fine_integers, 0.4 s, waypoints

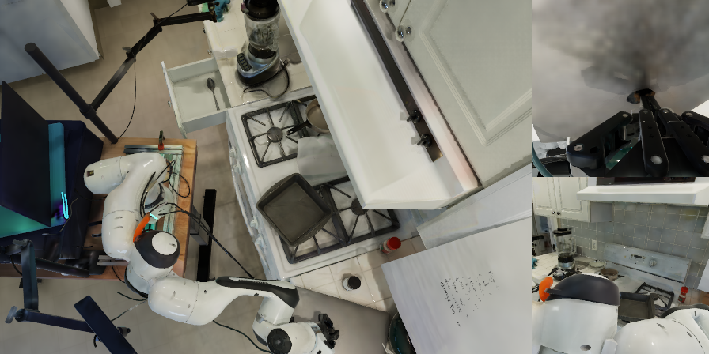R 692 -472 57, 58 4 -82, -7 100 -1, 0. Camera 457 -399 1404, -1 34 -94, 100 2 0
69227,-47240,5727,-928,25233,219,48

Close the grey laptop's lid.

69814,-47125,2149,-873,25304,300,6
